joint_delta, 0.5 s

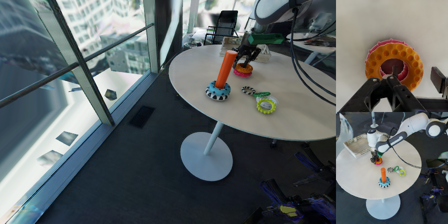R joints -33 55 23 -71 -22 123 21, 719 -229 47, -1 0 -100, 48 88 0, 54. Camera 356 454 378, 59 -37 -72, -52 -85 1

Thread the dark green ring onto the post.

R534511509634516259396530
